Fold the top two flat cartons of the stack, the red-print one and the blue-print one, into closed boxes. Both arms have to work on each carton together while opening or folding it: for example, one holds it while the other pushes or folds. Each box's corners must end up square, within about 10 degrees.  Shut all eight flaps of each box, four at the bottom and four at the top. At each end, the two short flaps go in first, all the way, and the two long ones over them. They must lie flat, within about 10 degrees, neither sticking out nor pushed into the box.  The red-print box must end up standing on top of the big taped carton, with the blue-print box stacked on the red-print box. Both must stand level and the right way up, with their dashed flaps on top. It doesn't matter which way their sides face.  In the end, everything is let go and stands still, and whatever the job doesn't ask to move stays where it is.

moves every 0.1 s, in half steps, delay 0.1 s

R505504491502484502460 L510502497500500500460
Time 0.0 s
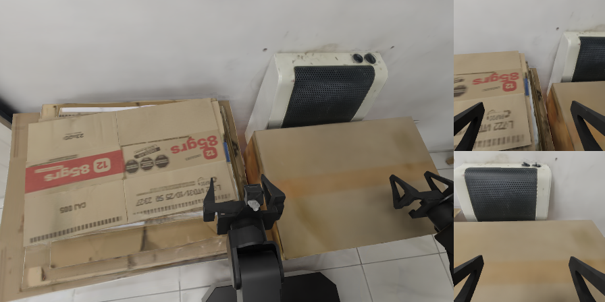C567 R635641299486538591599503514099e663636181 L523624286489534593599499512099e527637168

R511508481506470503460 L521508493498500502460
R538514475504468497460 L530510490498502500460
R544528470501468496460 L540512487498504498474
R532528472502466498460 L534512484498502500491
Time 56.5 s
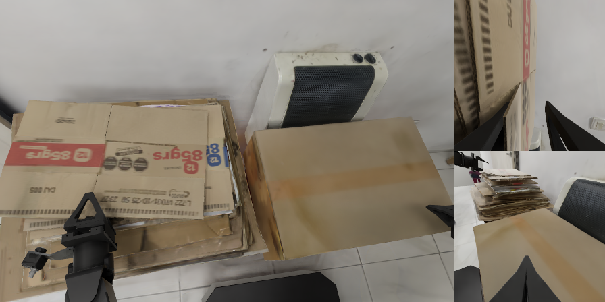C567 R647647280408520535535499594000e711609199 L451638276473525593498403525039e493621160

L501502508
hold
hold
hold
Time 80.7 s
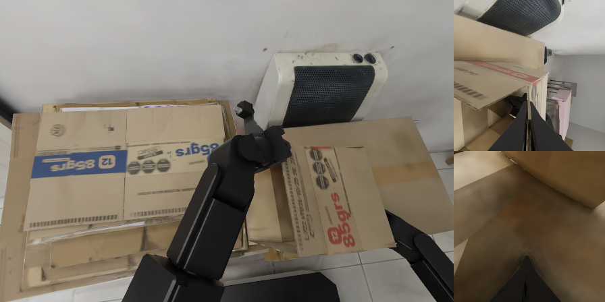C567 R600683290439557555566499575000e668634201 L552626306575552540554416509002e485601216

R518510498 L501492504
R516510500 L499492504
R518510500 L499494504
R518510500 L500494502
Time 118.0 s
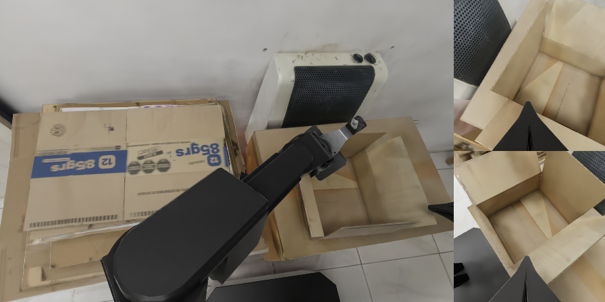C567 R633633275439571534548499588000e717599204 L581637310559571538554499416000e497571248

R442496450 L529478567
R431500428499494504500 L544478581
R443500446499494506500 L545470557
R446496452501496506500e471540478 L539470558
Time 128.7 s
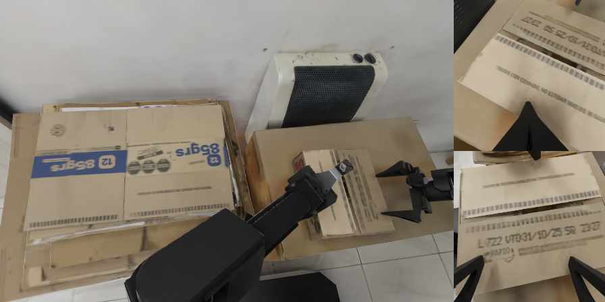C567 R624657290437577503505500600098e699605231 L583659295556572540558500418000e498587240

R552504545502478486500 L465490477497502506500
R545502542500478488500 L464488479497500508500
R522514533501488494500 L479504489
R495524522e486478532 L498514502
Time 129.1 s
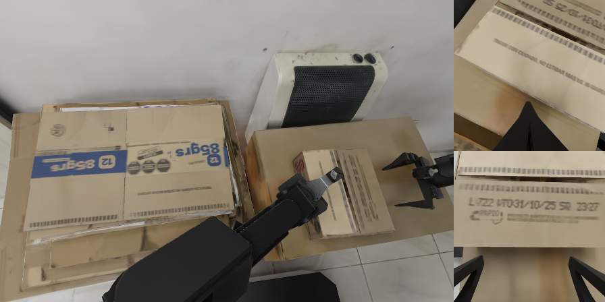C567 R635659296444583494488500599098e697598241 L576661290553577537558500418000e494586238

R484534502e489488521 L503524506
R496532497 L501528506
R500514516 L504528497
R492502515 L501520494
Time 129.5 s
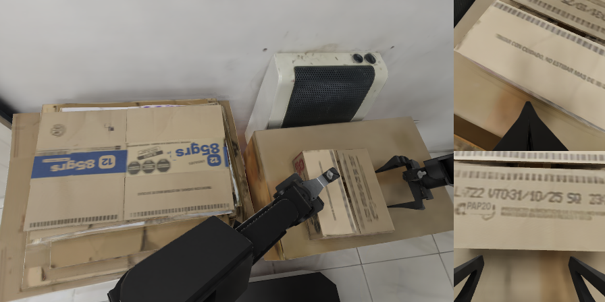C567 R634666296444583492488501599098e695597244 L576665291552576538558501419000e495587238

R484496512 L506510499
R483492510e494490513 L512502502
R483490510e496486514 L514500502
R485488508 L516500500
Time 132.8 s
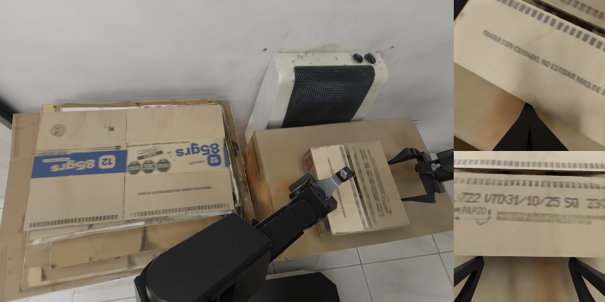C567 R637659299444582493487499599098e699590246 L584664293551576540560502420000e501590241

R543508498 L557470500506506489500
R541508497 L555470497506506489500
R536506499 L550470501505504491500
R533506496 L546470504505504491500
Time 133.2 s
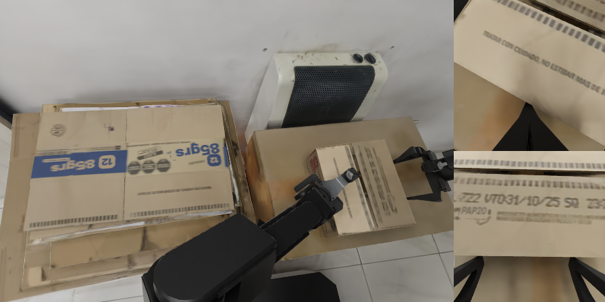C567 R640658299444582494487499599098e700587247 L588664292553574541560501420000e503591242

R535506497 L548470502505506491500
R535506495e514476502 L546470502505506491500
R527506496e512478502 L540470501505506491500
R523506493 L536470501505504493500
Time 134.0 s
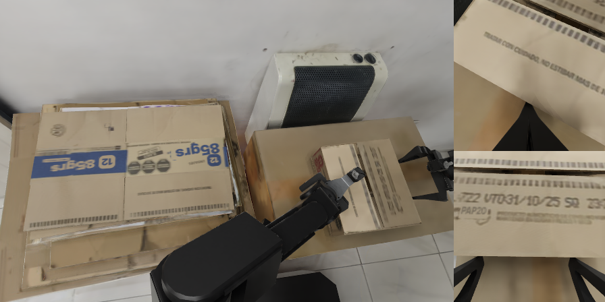C567 R644658300444583493487499599098e701584247 L591663293554573542560501420000e505592242

R515508494 L528474500503504492500
R515508494 L528474500503504492500
R515506494 L528474500503504492500
R515506494 L528474500503504492500
R515506494 L528474500503504492500
R515506494 L528474500503504492500
R515506494 L528474500503504494500
R543506498 L556462502508504489500
R570506501 L586452506510504485500
R578508504499504496500 L595450501508508483500
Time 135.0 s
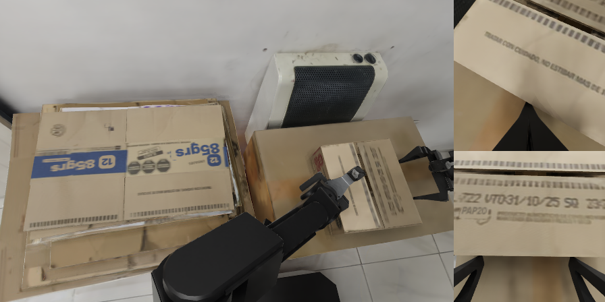C567 R645658300443582493486499599098e702583247 L593662294554572544561502421000e506592243

R584506503499506496500 L601460500508508483500
R581506501 L594472505508506485500
R568506501 L582480503506504489500
R574502504 L589476502508506489500
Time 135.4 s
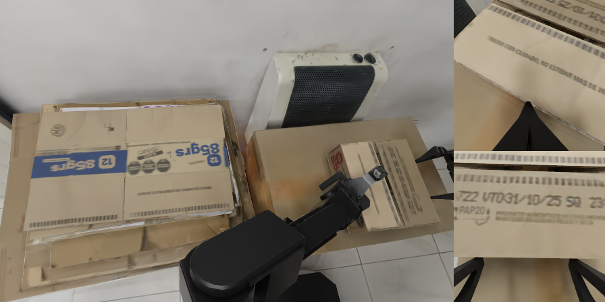C567 R659659301444582493487499599098e705579247 L606660295559567545560501420000e514595245

R578502504 L594476505510504487500
R570504501 L584476503508504489500
R576502504499502496500 L591478498506506487500
R578502503 L593476502508504487500
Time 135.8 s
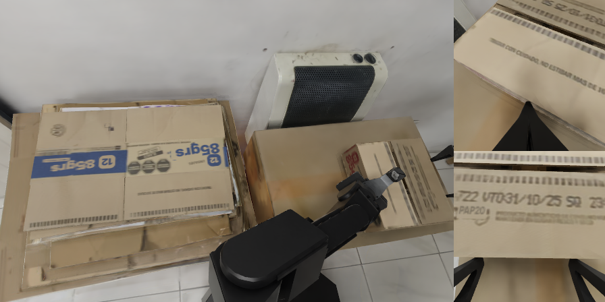C567 R670659302444582493486499599098e705574249 L618660296561563548560501420000e524598246

R570502503497502496500 L584478503506504489500
R570504501497504496500 L583476499506506489500
R562504502 L574476502506504489500
R558504502 L572478502505504491500
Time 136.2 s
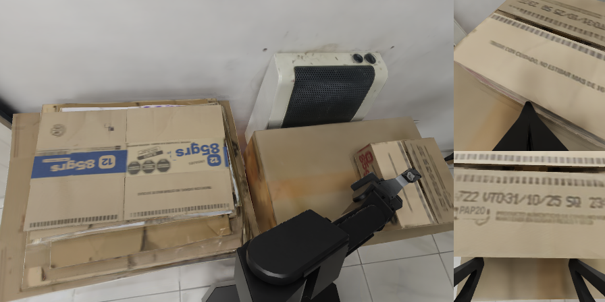C567 R682658303443582492486499599098e704571251 L630660297564559549560501420000e534600247

R546506502 L561480500505504491500
R530512500 L544490502505504493500
R518516500 L532498502
R512516500 L526500501
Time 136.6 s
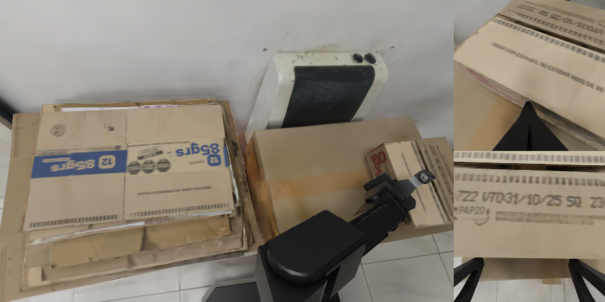C567 R690659304444583493487499599098e703570253 L638660298567555550560501420000e541601247

R508512499 L520496499
R508512497 L523494497
R510512497 L525494497
R515514496 L527496498
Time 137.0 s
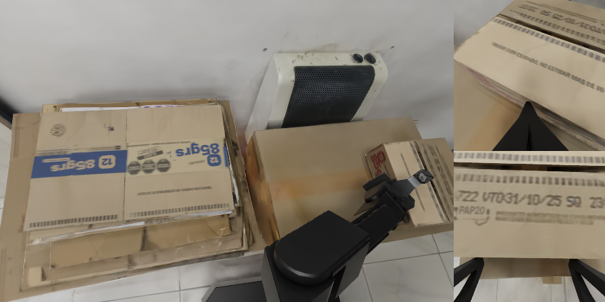C567 R692660304444583493487499599098e701571254 L639662299567555551560501420000e544601247

R515516496 L529496496503504496500
R511514495 L525496495
R507512495 L519492494
R505510493 L517488496
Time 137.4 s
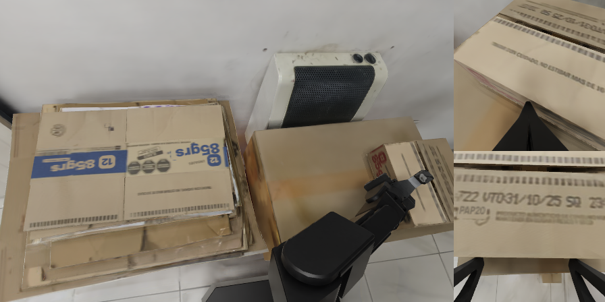C567 R693661305444583493487499599098e699572255 L641663299567554551560500420000e546602247

R503508492 L517486496
R503508492 L517484496
R503508492 L517484496
R503508494 L517484496
R501506496 L515484496
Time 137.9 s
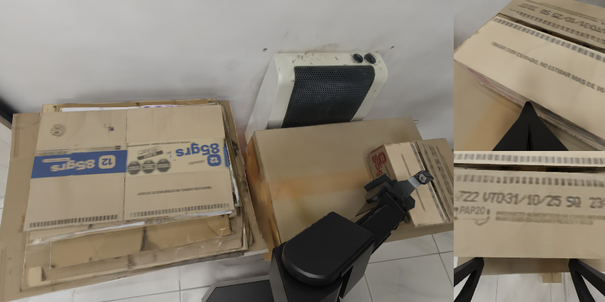C567 R694662305445583493487500599098e699572256 L641664299567554551560500420000e547602247

R499506496 L512486498
R497504496 L508488497
R497504496 L508488497
R497504496 L510488497
R497504496 L508488497
R497504496 L508490497
R496504497 L508490497
R496502497 L508490497
R496502497 L508490497
R496502497 L508490497
R496502497 L508490497
R496502497 L508490497
R496502497 L508490497
R496502497 L508490497
R496502497 L508490497
R496512497 L508500497
R496520497 L508508497
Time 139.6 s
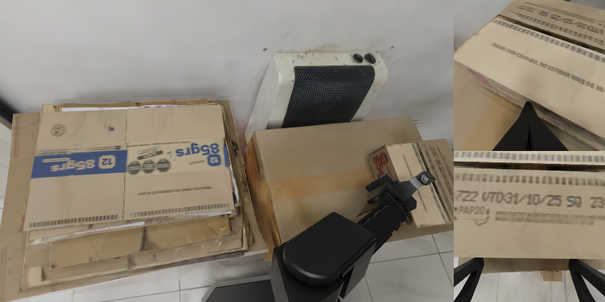C567 R694662304445583493487500599098e698573256 L642663298568554550560500420000e547602247

R495522495 L506512499
R491518495 L502514502
R490512499 L502514498
R492512499 L505516495
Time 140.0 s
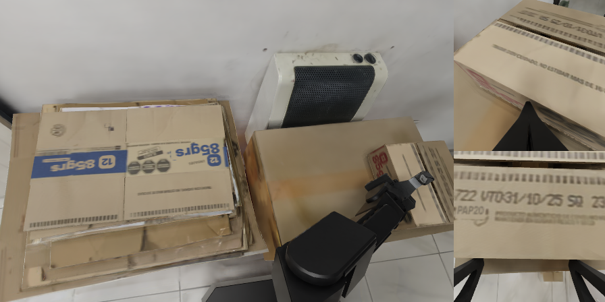C567 R695665304445583493487500599098e696575257 L643664299568553551559501419000e548602247

R492514499 L505520495
R492514499 L505520495
R492514499 L503522494
R492510499 L503516492
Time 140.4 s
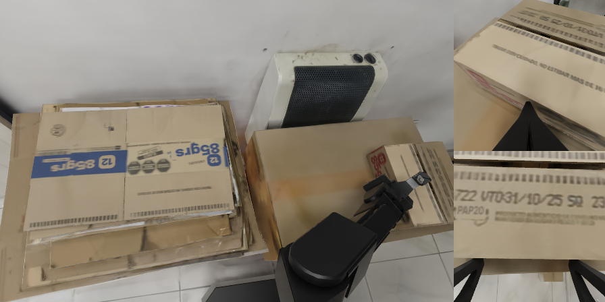C567 R695666304445583493487500599098e694576258 L643666299568553551559501419000e549602246

R492506499 L503512492
R492502499 L505508493
R492502499 L505506495
R492502499 L505506495
R492502501 L503506494
R492502501 L503506494
R492502501 L505506493
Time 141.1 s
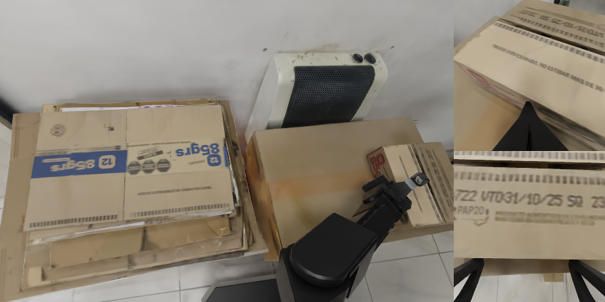C567 R695667304445583493488500599098e692577258 L643667299568553551559501419000e550603246

R492502499e504498499 L505506495
R492502499 L505506495
R488502500 L503506494
R488502500 L501506494
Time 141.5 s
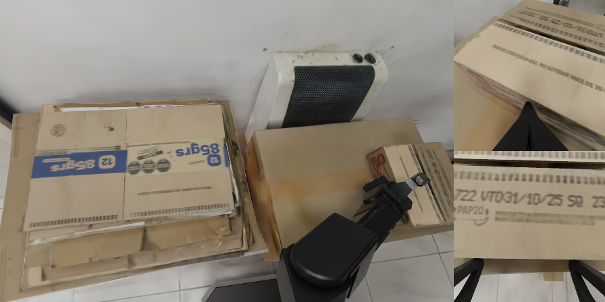C567 R695667304446584493487500599098e692577258 L643667299568553550559501419000e550603246

R488500500 L501506494
R490500501 L501506494
R492500501 L499506494
R494502501 L497506494
R498504502 L493508493
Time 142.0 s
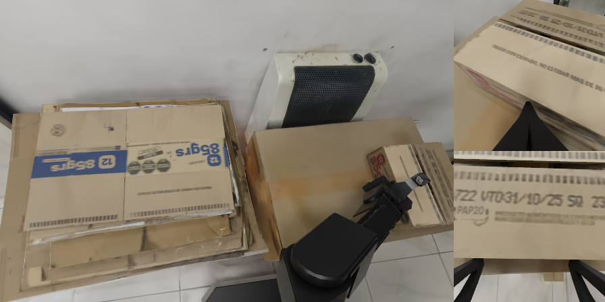C567 R695667304445583493487500599098e692577258 L643667299568553550559501419000e550603246

R500506500 L491508493
R506504501e485506508 L487508492
R510504499 L481508491
R513498506502508502500 L469508494
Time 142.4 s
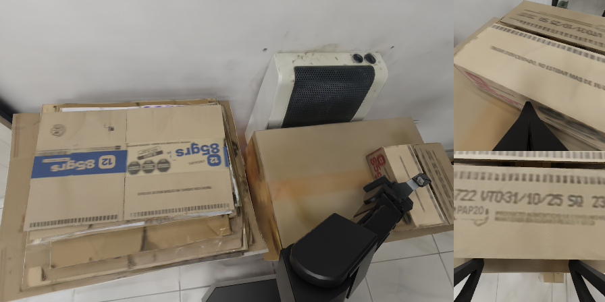C567 R696667304445583491484501599098e689579260 L643666298569552550558501419000e549603246

R526494501500506500500e468508514 L458510496
R538474501e501486506 L458492498
R553458495496500487500 L460472501
R548442500503508496500 L453476506
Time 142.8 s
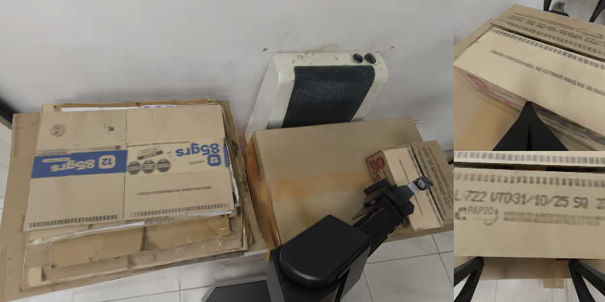C567 R694667304443582490485501599098e684580262 L643664295571552548557499418000e545603246

R549436495505512507500e605444454 L448486513502494502500
R548452488503512504500 L442498523501492504500
R540466491502512502500 L438508524501490506500
R540472489502512500500 L435512530501490508500
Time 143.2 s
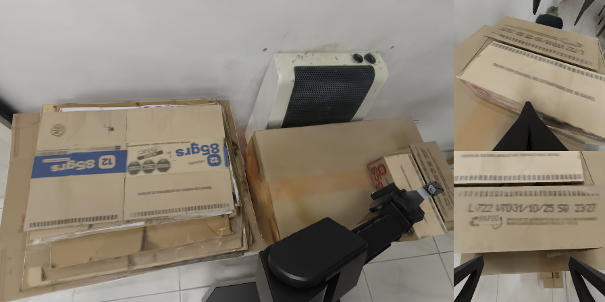C567 R694659304439579492488500599098e697573257 L643659291573550546555497416000e541603246

R554472489502514498500 L440512526501490508500
R560470486502514498500 L440512526501490508500
R560474486501516496500 L442512524501492506500
R554476487501514496500 L440514526501492508500
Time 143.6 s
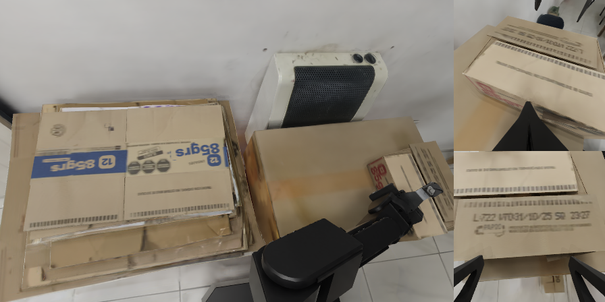C567 R693656304436576495491500600098e701571254 L641658290573550547555498417000e539603245

R554482489501512496500 L441518530501490508500
R554486489501510494500 L447516531501490508500
R556490489501510492500 L449518532501490508500
R556490491501510494500 L449518532501492508500
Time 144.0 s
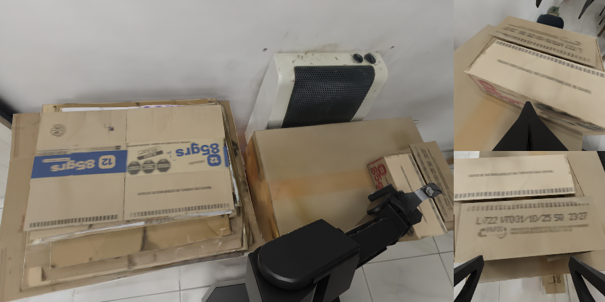C567 R693655303435576495493500600098e703570253 L640657289573550547555498417000e537603245

R558490490501510494500 L449518532499492508500
R558492490499510492500 L449518533501490508500
R552492491501508492500 L456514530501492506500
R531496496501506496500 L478508517
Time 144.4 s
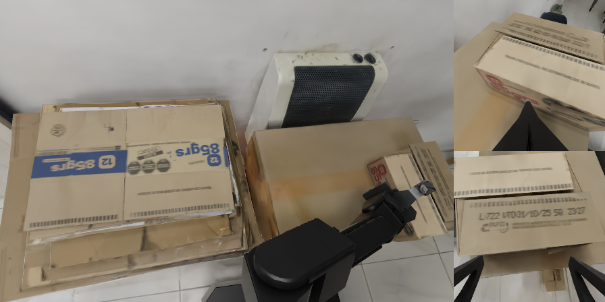C567 R697654303436576497495500600098e704569252 L636659291571551548557499418000e536603245

R508498499 L489504509
L493504505
R496500503 L496504503
R496500501 L496504503
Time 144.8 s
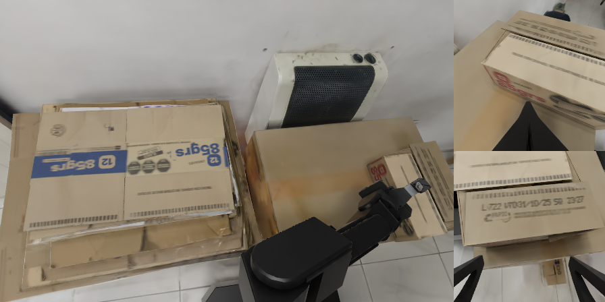C567 R701653302437577499498500600098e706568251 L634659293570552549558500418000e535603245

L496502503
R496500501 L498500502
R496500501
R496502501
R496500501
R496500501
R496502501
R484496496501500504460 L475488495497488490540
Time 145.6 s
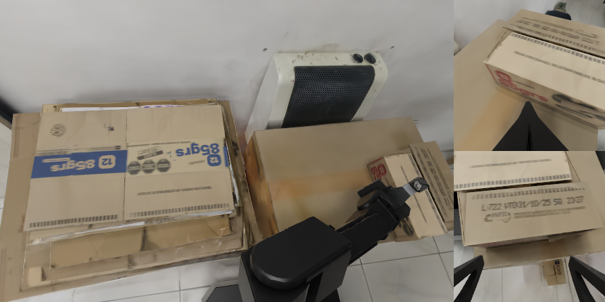C567 R701653302436577499498500600098e706568251 L634659293569552550558500419000e533603245

R475492493501504508460 L447476491495476479540
R477488491503502510460 L456484480494484483532
R500490482501504504460 L468496455491488481512
R503488478499508506460 L472480456491482475500
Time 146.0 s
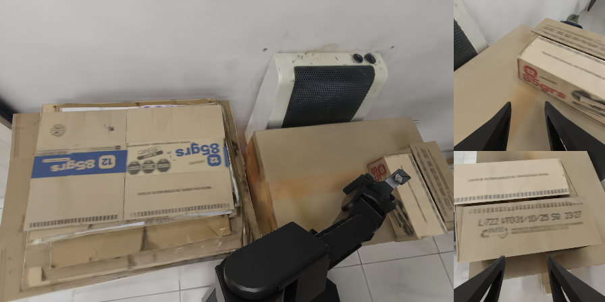C567 R694653303434575500498498600041e707569249 L622656297565547560569496428038e524604241

R500490482499504506466 L490480456493488479500
R494490483501502506486 L468486465492486481500
R488488484501504508500 L458478470493478475500
R496490481501504506500 L472484468494486481500
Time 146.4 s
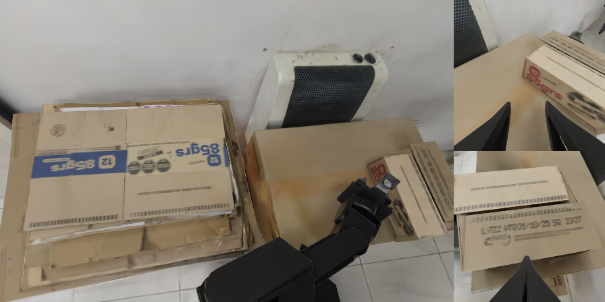C567 R691651301430572502501498600000e711568246 L615651294563539567576485437039e518609235

R500490482501506504500 L471492464492486481500
R492486481501506508500 L460476468493480475500
R498488484501504506500 L480478465493488479500
R498490484499504504500 L464488467492486481500
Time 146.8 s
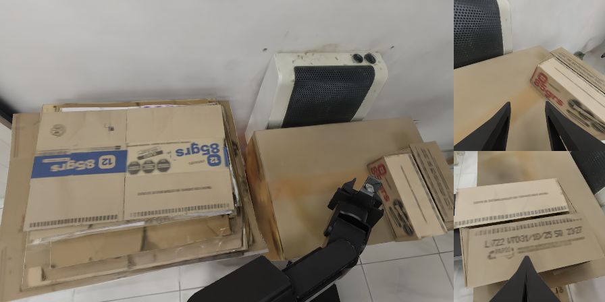C567 R688649299427568505504497600000e714569241 L606647292558533574581473448039e510613227

R492486483501506506500 L457476474493478475500
R500488484501504506500 L472482470494486481500
R500488482499504506500 L468488467492486483500
R494486485501506506500 L457476472493480475500
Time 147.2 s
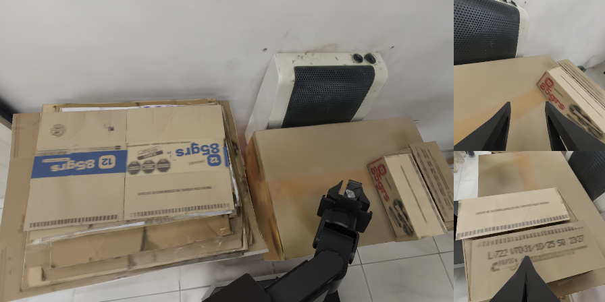C567 R684648298424565507506497600000e716569238 L596644291552529580584463460039e504615219

R498488486501504504500 L472480470495486479500
R500490482499504504500 L464490469494484483500
R494484485501506506500 L457476474495478477500
R500488484 L473480472494486481500
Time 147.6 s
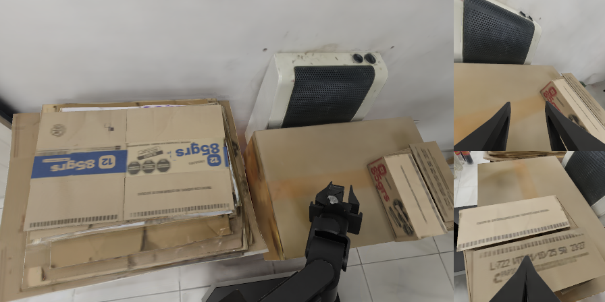C567 R680646297421561509509497600000e718570236 L587640289543525587583451472039e501618211

R500490482501502504500 L465484473494486481500
R494486485501506506500 L455476476493478475500
R498488486501504504500 L465484473494484481500
R493496479501504506500 L475496472494484481500
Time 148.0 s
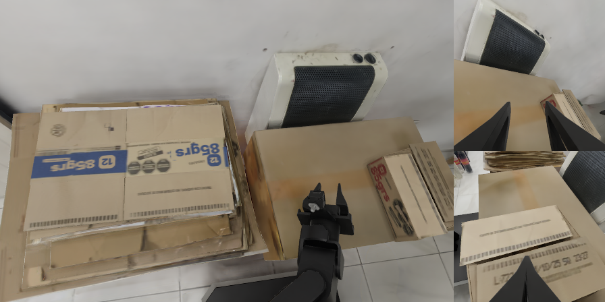C567 R676644295419557511512497599000e719571233 L577635287534522592579440485039e498620202

R481498479503508510500 L475496478495478475500
R468502469502508514500 L467498473492472469500
R468504467502508514500 L470502472492472469500
R468500469502508514500 L473496474494472467500
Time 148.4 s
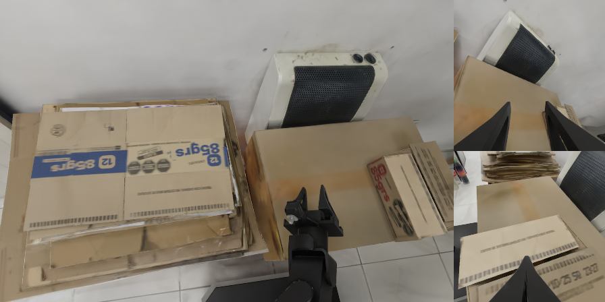C567 R669645292414549517517496598000e721573229 L567635285520521596571429500039e498623193

R468500471500508514500 L473494476494472467500
R468500471502508514500 L469496476494470469500
R465498473502508514500 L471496476492472467500
R462500469500508514500 L471496476494472467500
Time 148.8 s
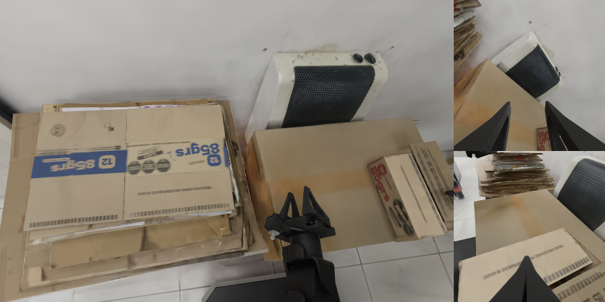C567 R661646289411539523524497597000e722576225 L558635283504521598554417516039e503628182

R462500471502508514500e504524470 L465494477496470469500
R458500470502506516500e502528472 L467498475494470467500
R453502473502508518500 L467496475494470467500
R439502474502506518500 L467496477494470469500
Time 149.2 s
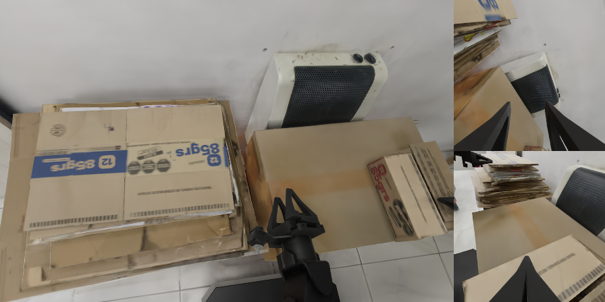C567 R655647285410530530531498595000e722580220 L549635281487525596532409528039e511632174

R439500472501506520500 L465494477494470469500
R461498479500502514500 L464504481496474471500
R482498487 L462512483497476475500
R496494497 L462522485495478479500
